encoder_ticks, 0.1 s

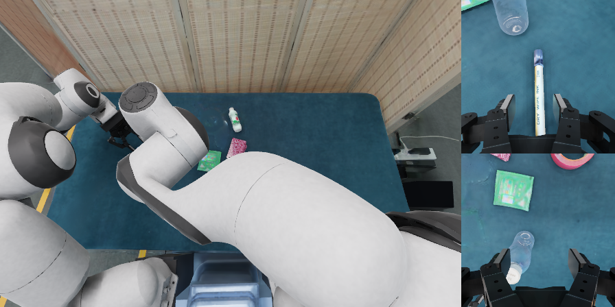R joints 17 -5 29 -131 2 129 89, 360 116 255, 4 2 -100, -100 0 -4, 62. L joints 19 32 -2 -107 -17 107 114, 497 333 76, -39 -43 -82, -74 67 0, 40. Camera 104 -49 903, 37 0 -93, -4 -100 -2
2238,1986,2376,555,2076,3515,3061,62,2264,2415,2024,832,1856,3267,3344,40

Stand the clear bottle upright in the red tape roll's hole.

2248,2181,2387,752,1970,3456,3155,62,2264,2415,2024,832,1856,3267,3344,40
